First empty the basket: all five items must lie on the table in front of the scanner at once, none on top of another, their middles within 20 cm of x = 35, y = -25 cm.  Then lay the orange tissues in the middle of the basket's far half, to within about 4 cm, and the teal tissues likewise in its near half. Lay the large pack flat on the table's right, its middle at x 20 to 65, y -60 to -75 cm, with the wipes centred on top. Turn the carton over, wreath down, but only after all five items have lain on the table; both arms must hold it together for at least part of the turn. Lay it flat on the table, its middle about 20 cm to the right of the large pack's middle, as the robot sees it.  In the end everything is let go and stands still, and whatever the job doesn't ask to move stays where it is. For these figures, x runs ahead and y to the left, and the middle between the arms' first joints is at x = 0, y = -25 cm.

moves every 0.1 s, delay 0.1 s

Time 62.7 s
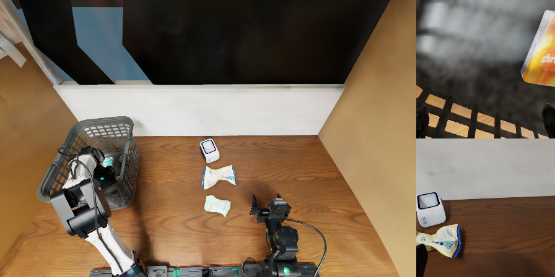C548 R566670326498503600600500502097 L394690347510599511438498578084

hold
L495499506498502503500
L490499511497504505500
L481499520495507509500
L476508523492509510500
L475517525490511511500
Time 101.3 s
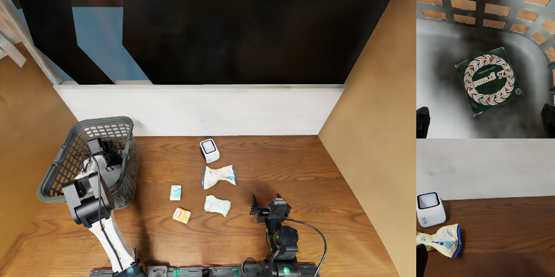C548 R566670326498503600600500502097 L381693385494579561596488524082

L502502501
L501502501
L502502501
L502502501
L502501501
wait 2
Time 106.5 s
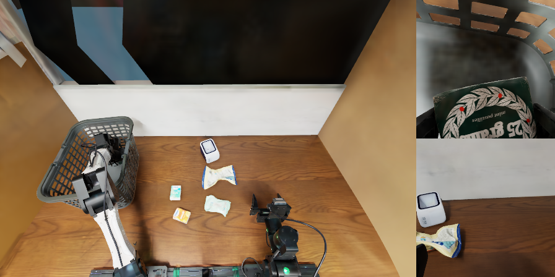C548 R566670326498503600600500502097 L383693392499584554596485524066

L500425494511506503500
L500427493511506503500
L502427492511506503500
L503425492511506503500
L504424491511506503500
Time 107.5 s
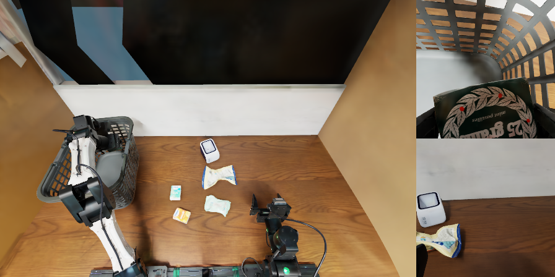C548 R566670326498503600600500502097 L388658385503580560598485514066

L518432487512506504500
L526436487511507504500
L533440488510507504500
L541447491509508503500
L546454492508508503500
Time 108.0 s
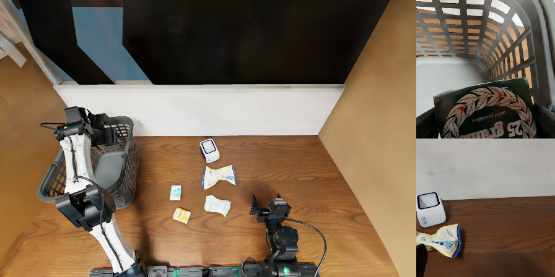C548 R566670326498503600600500502097 L395643381505577564599487508066

L547462492507507504500
L546468490506505504500
L545477489504504503500
L543484491503503503500
L541491492502503502500
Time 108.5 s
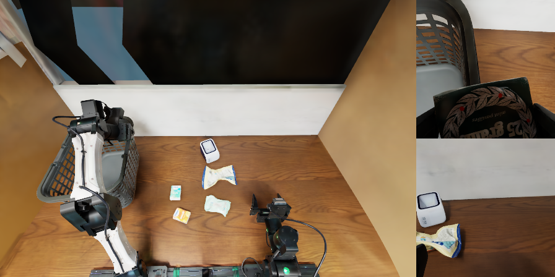C548 R566670326498503600600500502097 L415635380508575565600491498066

L541495492502503502500
L539500492502503502500
L538503491502503502500
L534509491501503501500
L531513491501503501500
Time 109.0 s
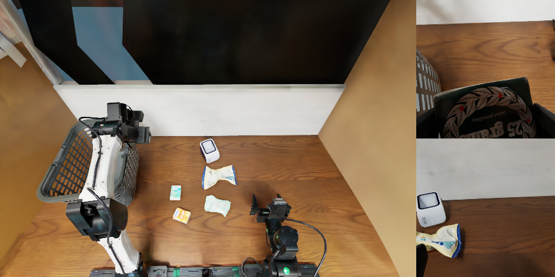C548 R566670326498503600600500502097 L432641380511577562599494490066

L528517491501503501500
L527519491501503501500
L525520491501504500500
L524521491502504500500
L523522490502504500500
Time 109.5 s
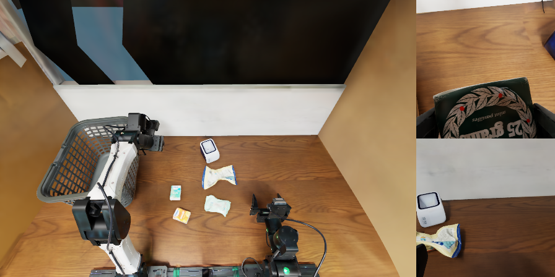C548 R566670326498503600600500502097 L444655379514580559599494484066

L524523490502504500500
L523522490502504500500
L522523491501504500500
L521523491501504500500
L521524492502504499500
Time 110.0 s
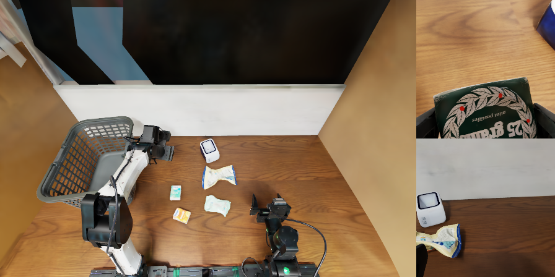C548 R566670326498503600600500502097 L453669377518581556597495477066

L520528492501504499500
L520531491501504500500
L520533492500504500500
L519538492499504500500
L517542493498504500500
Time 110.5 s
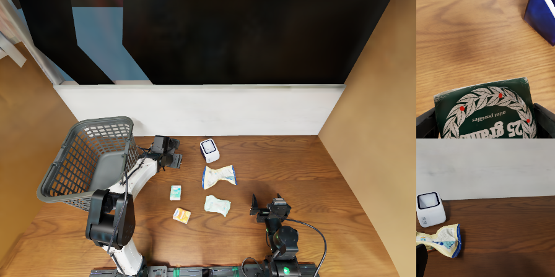C548 R566670326498503600600500502097 L462681376521579557595496470066

L515545492497503500500
L514546492498503500500
L512544492
L507531492
L504529492
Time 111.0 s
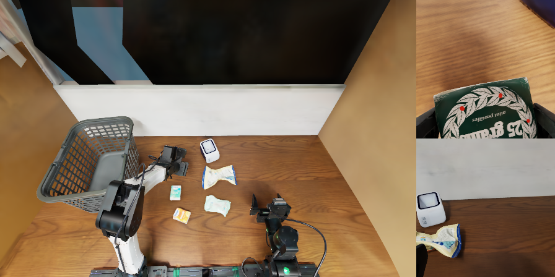C548 R566670326498503600600500502097 L467699375523581554594495466066

L502525496
L502527495499500500500
L501524493
L501519494
L501514496
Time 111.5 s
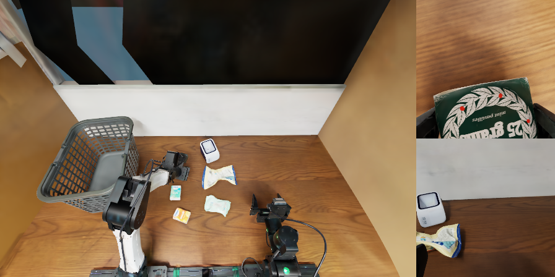C548 R566670326498503600600500502097 L468706375523581554594496467066

L501514495
L501515494
L501514494
L501513494
L501513494
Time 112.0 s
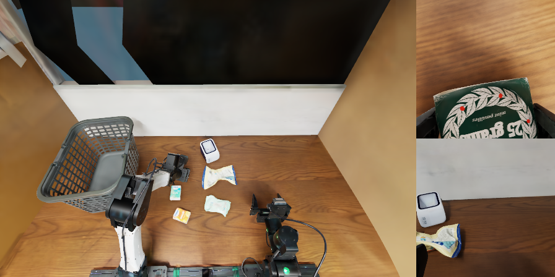C548 R566670326498503600600500502097 L468711375523581554594496467066

L501511495
L501509494499500499523
L501506495499500499523
L501504495500500499512
L501505494
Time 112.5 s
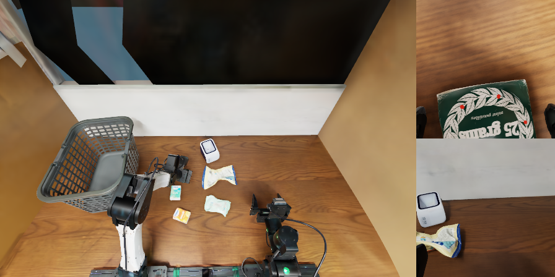C548 R566670326498503600600500502097 L468712375523581555594496467088

L501505494
L500505493
L501503495
L501501498
hold
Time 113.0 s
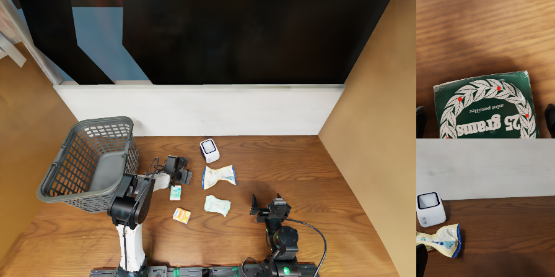C548 R566670326498503600600500502097 L467714374523581554594495467088

hold
hold
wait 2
R495503505495502506500 L499492496
R491506510490503512500 L497486491
R490513515483507518500 L494475486
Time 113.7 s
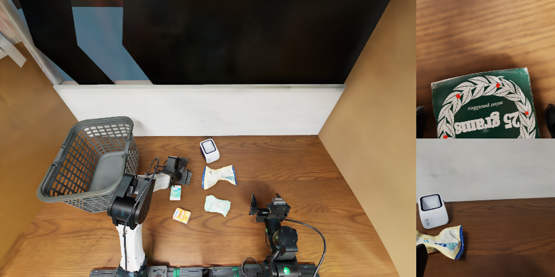C548 R562669327495503600600504505097 L467714372523581553594495467088

R493518518479511520500 L493464483
R493517519480514521500 L493461480
R493515520481515521500 L495465475
R492515521481516521500 L496475469501501501500
R489515522482517521500 L496481465
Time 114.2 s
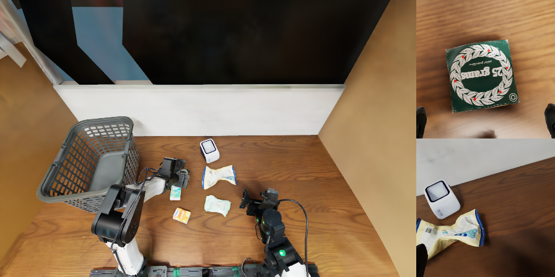C548 R555674333500527596596527493097 L465703362523581554594495467088

R486518522482517520495 L499485464501500501505
R484520522482517520495 L500487464501499501505
R483520522483518519490 L500490464501498501506
R480520523483518519490 L499492463
R479520523484518519491 L498494463
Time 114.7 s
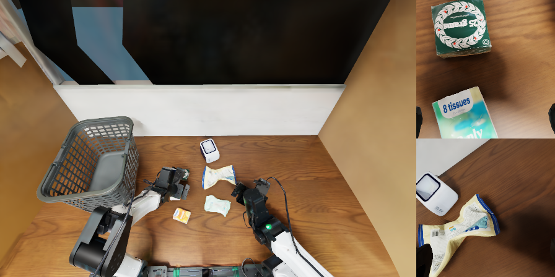C548 R546678339506550586584544469085 L467700345524581553594496465095

R478522523484518519495 L498495463500497501500
R476524523484518518500 L498496464500497502500
R474525523483517518500 L498497464500497502500
R472526523483516518500 L498498464501497501500
R470528522483516519500 L498499464501497501500
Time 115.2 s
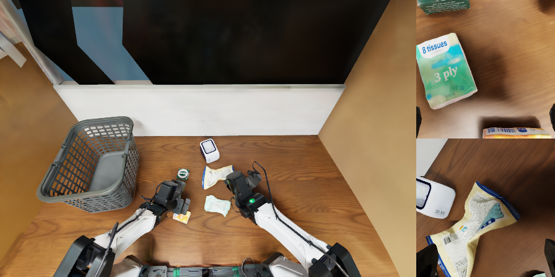C548 R537681347509567574564553444080 L468699329523582553594496465095

R470529520483515518500 L497500467501497501500
R473530517484513515500 L497500473501496501500
R477529515485511512500 L496500478501496500500
R484527509488508508500 L496499487501496500500
R486527508489506506500 L495499490501497501500
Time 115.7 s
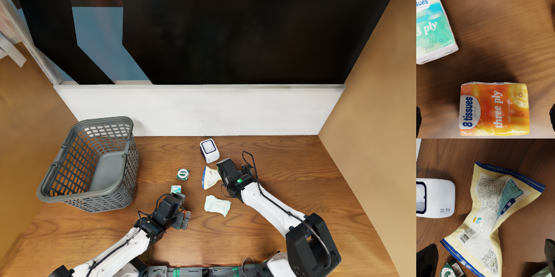C548 R528683353504578563543555429080 L469700317523581553594496465095

R488527507489506504500 L496500490
R489528508489505503500 L496501488
R490529507490505502500 L496500490
R491529506490504502500 L496500492
R492529506490504502500 L496501492
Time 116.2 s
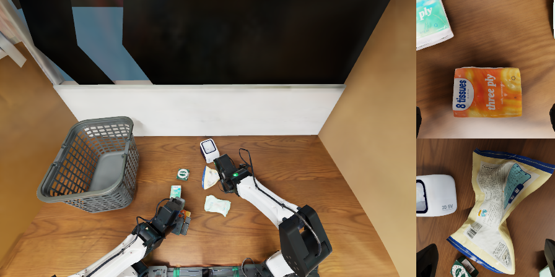C548 R524684355502581559535554424080 L470700312523581553594497465095

R492529505489504501500 L496501492
R492528505490503501500 L495501493
R494528504491502499500 L495500496
R496527503492501498500 L495500498
R498528502492501497500 L495500499
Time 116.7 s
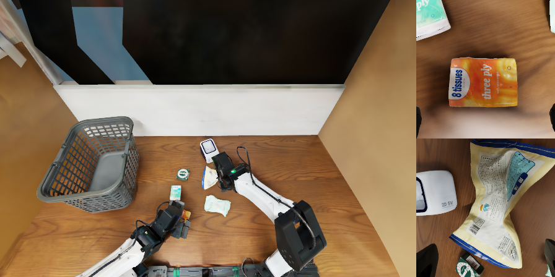C548 R521684356500583556531553421080 L470700310523581554594497466095

R498527502493501497500 L496500499
R498528501493501497500 L496500499
R499528502493501497500 L497500500
R500525501493500497500 L498499501
R500519500495500497500
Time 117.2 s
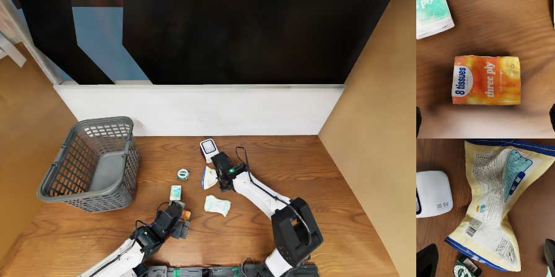C548 R521688356501585553531550419080 L469700310521581554594498467095

R499511500497500498500
R500505500
R501502501
hold
hold
